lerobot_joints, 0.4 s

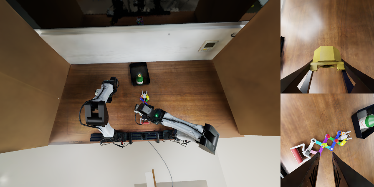R joints 59 76 49 -38 16 -17, 195 -9 129, 45 20 -87, 87 -33 37, 29. L joints -4 107 74 -66 -35 -95, 307 327 103, -10 58 -81, 99 1 -12, 61. Camera 28 26 910, 37 0 -93, -4 -100 -1
{"right_j1.pos": 58.7, "right_j2.pos": 76.4, "right_j3.pos": 49.2, "right_j4.pos": -37.8, "right_j5.pos": 16.3, "right_j6.pos": -16.6, "right_grip.pos": 30, "left_j1.pos": -3.6, "left_j2.pos": 106.6, "left_j3.pos": 73.7, "left_j4.pos": -66.2, "left_j5.pos": -34.9, "left_j6.pos": -95.0, "left_grip.pos": 63}

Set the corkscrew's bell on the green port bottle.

{"right_j1.pos": 60.4, "right_j2.pos": 73.3, "right_j3.pos": 41.6, "right_j4.pos": -27.5, "right_j5.pos": 27.0, "right_j6.pos": -8.0, "right_grip.pos": 31, "left_j1.pos": -7.4, "left_j2.pos": 106.0, "left_j3.pos": 82.9, "left_j4.pos": -72.9, "left_j5.pos": -20.1, "left_j6.pos": -98.3, "left_grip.pos": 21}
